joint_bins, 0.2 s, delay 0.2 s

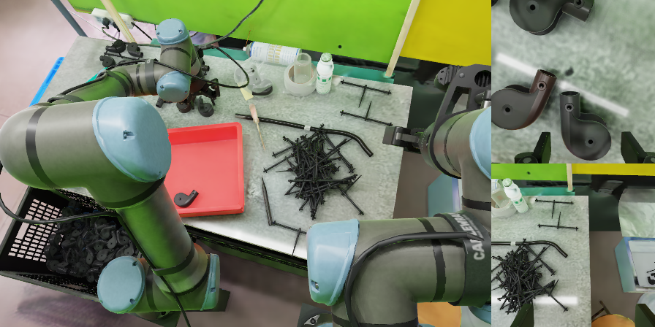R joints -72 -54 -112 -79 83 15, 367 -287 412, 46 1 -89, 1 -100 0, 88. L joints -71 -111 -108 -52 91 -6, 563 290 43, 0 0 -100, 42 -91 0, 65. Camera 62 -150 957, 33 24 -91, 29 -95 -15

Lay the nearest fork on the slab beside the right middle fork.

128 128 128 128 128 128 255 128 132 126 123 129 132 190
